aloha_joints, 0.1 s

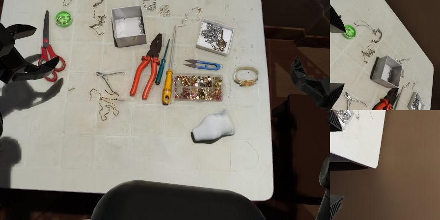R joints 16 -10 -24 -128 -8 34 35, 473 -333 161, 93 27 -26, 28 -96 2, 94. L joints 5 26 18 -127 -20 41 -72, 457 313 150, 63 -45 -64, -72 -65 -25, 81. Camera 144 7 863, 22 1 -97, 5 -100 0
[0.082, 0.461, 0.307, -2.218, -0.357, 0.717, -1.256, 0.86, 0.278, -0.178, -0.414, -2.238, -0.139, 0.595, 0.606, 1.00]

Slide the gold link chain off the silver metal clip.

[0.093, 0.533, 0.298, -2.166, -0.331, 0.566, -1.294, 0.79, 0.278, -0.178, -0.414, -2.238, -0.139, 0.595, 0.606, 1.00]
